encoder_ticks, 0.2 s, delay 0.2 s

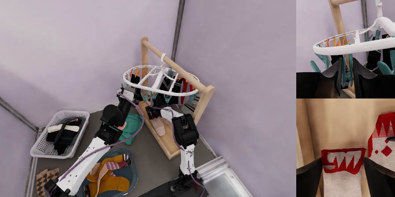R joints -2 114 80 -17 -3 -4, 492 -316 54, 62 3 -78, 5 -100 -1, 71. L joints -52 115 117 17 -9 16, 410 -155 468, 70 -64 32, -61 -77 -20, 17. Camera -59 -41 916, 63 -26 -73, -38 -92 0
2030,3340,2959,1854,2015,2003,71,1451,3355,3385,2240,1944,2226,17

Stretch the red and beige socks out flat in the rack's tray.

2031,3403,3039,1775,2006,1968,66,1451,3355,3385,2240,1944,2226,12
